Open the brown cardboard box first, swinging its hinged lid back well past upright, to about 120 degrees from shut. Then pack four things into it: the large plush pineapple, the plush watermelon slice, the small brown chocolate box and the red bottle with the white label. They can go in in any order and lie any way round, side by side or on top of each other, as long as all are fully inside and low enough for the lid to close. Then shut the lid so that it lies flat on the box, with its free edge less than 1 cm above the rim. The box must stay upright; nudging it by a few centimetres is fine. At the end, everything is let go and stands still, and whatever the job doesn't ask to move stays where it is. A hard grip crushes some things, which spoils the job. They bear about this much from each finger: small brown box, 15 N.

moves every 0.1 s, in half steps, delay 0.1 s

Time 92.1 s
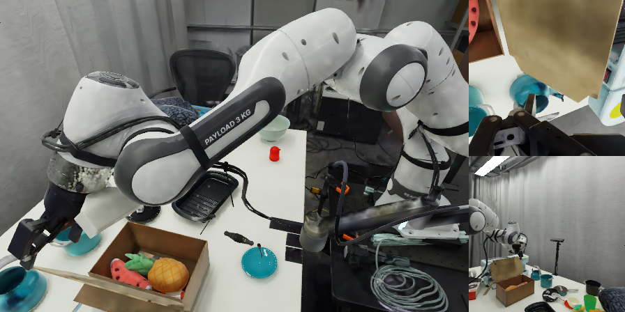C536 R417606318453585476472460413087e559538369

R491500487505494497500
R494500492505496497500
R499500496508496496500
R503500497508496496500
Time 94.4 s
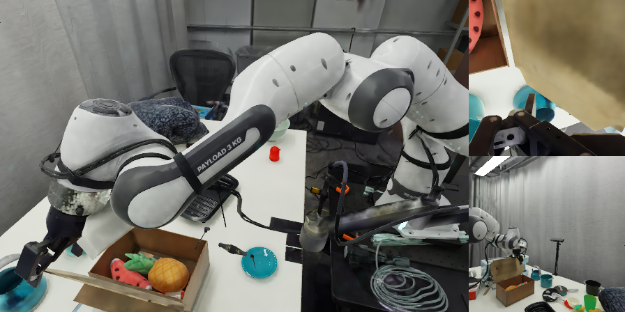C536 R415618320455587479473465410087e557544368

R540454594509498492500
R551462598512498487500
R560472598515498486500
R560480596515498484500
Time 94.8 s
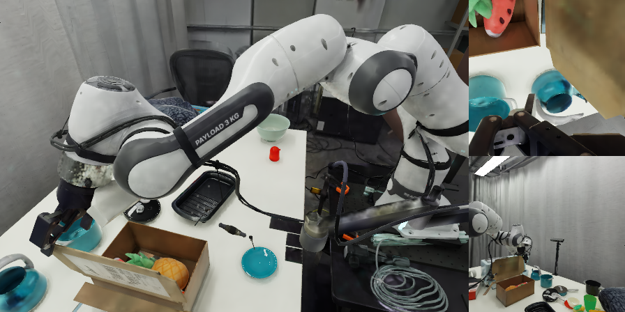C536 R418612336459590485472472408087e559537373

R562492597515498484500
R560502596515498484500
R558508596515498486500
R557520593515498486500
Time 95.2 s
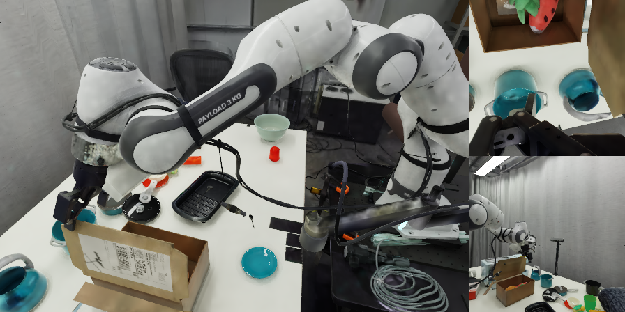C536 R422613350464593493471482406087e561532376

R556530589514498488500
R556536584514498488500
R554546577512498487500
R551554572510498488500
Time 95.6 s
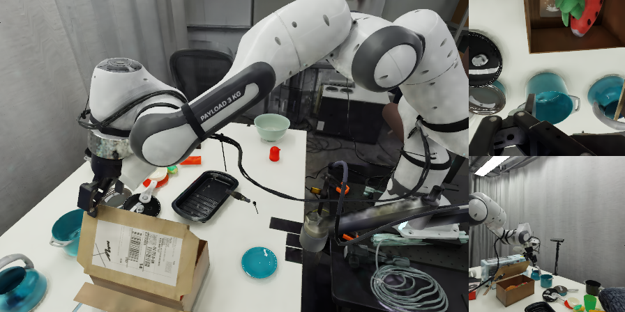C536 R427619363470595501470491405087e562530378

R549558565510498488500
R543566557509498490500
R536574547506498494500
R528580538506496495500
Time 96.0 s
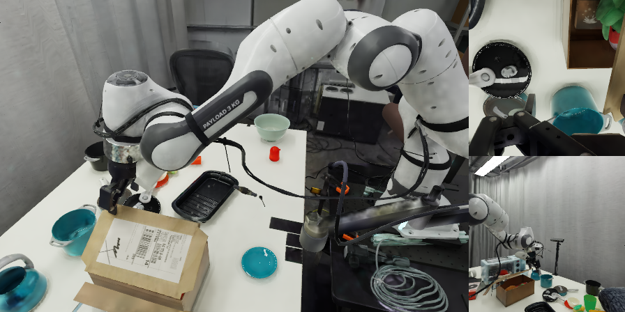C536 R432629373476597506470498405087e561531379

R517574526
R509568519
R503556509
R500550506
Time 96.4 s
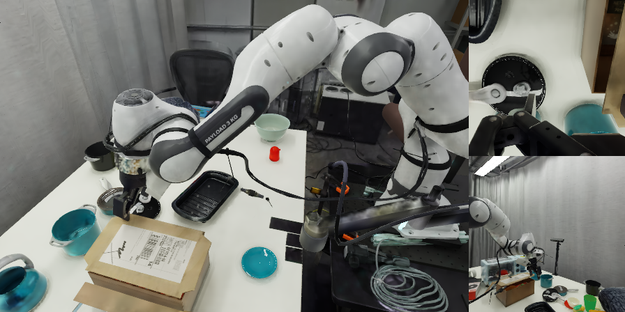C536 R434639376478597508471501404087e559534379

R501544504
R499542502
R499530502
R500518500
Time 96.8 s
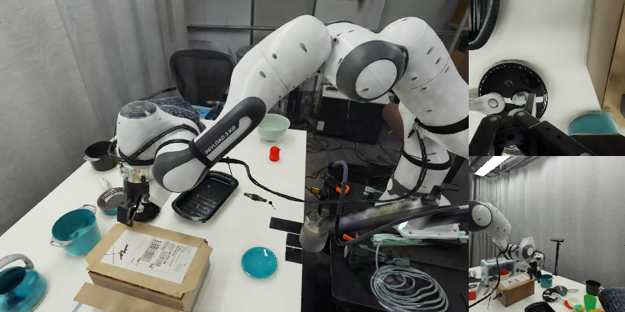C536 R434644376477597508471501404087e558535380

R500514500
R500514500
R508472502
R515430507
R522402509
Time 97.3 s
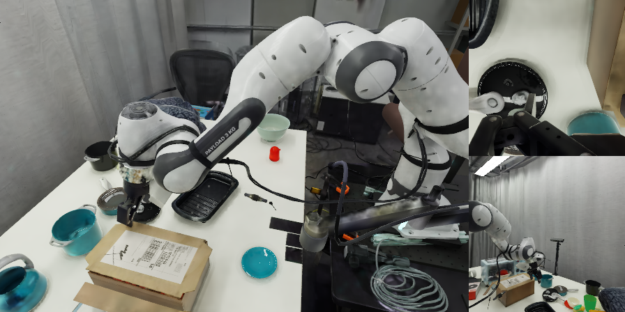C536 R433642377476597508471500404087e559534380

R531382509
R537404507
R541436504
R537468503
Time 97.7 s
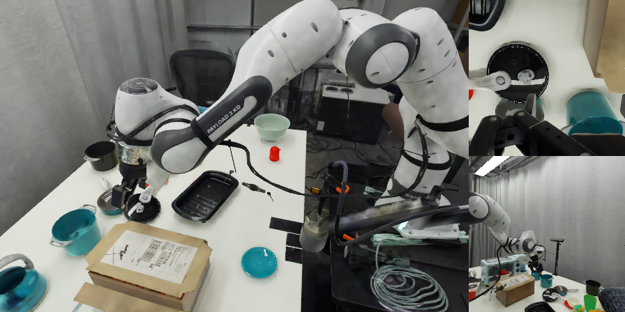C536 R433628378473596507471499404087e562529381

R531488501500500494500
R527496500
R525494499
R523492499
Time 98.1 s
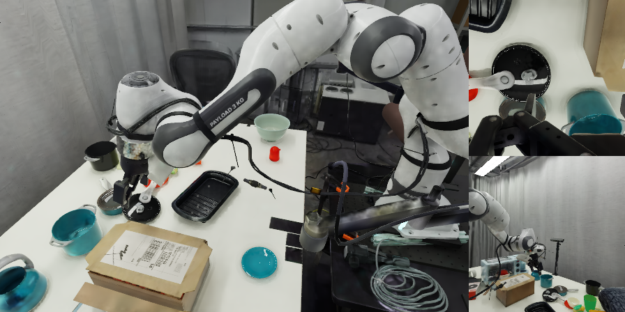C536 R434628378474596507471500404087e564527381

R521492498
R520490498
R516490497
R512492495
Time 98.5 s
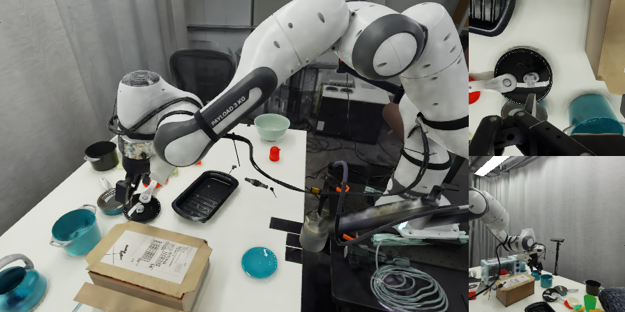C536 R436627379476597507471500404087e564526381

R506496495
hold
hold
R496504501
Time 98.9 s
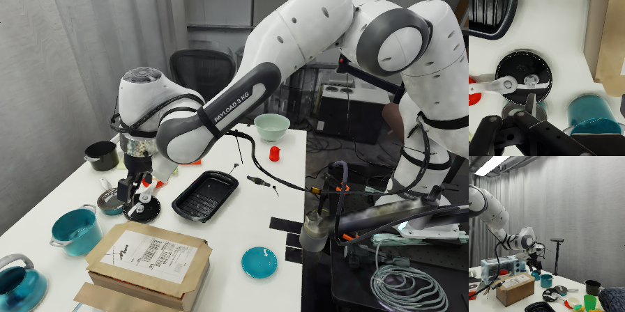C536 R437626378476597507472500404087e565524381

R496504501
R496502501
R496502501
R496502501
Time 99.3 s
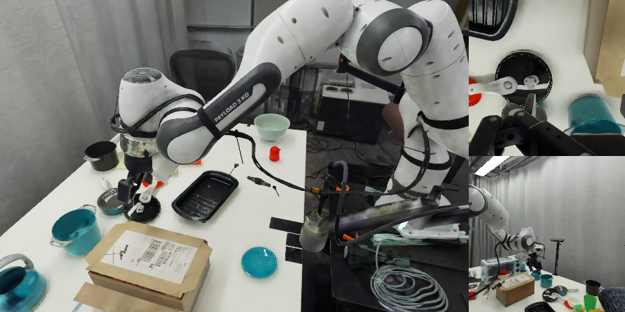C536 R437626378476597507472500404087e565524381

R496502501
R496502501
R496502501
R496502499
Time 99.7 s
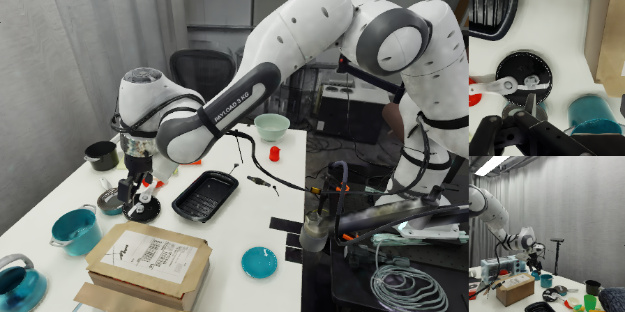C536 R437626378476597507472500404087e565524381

R494502498
R494502498
R496502501
R496502501
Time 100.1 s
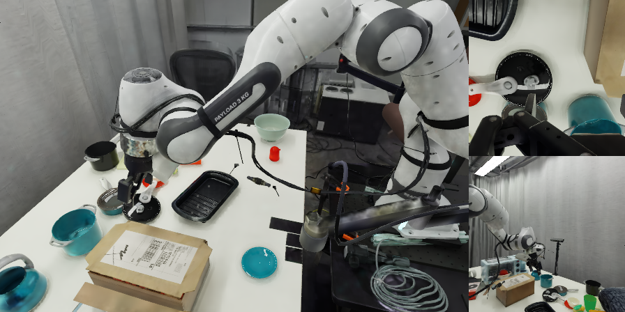C536 R438626378476597507472500404087e565524381

R496502501
R496502501
R494500500
R494500500
R494500500
done
